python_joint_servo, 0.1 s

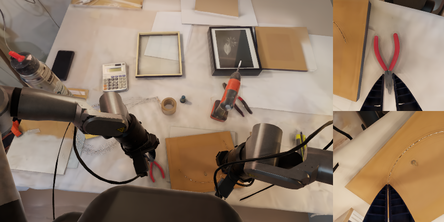R joints -84 -86 93 -137 99 -63 14, 231 -235 28, -6 4 -100, 53 85 0, 1. L joints 83 163 76 -112 -68 -43 5, 256 46 18, -24 -33 -91, -44 88 -20, 16. Camera 135 -27 752, 40 4 -92, 9 -100 0
right.servo_j([-1.458, -1.493, 1.628, -2.393, 1.732, -1.102, 0.248])
right.gripper.move(0.001)
left.servo_j([1.457, 2.850, 1.319, -1.963, -1.181, -0.751, 0.087])
left.gripper.move(0.016)

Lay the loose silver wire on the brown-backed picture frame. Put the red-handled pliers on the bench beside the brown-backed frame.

right.servo_j([-1.455, -1.490, 1.629, -2.393, 1.733, -1.102, 0.249])
right.gripper.move(0.000)
left.servo_j([1.460, 2.851, 1.317, -1.965, -1.181, -0.749, 0.088])
left.gripper.move(0.000)
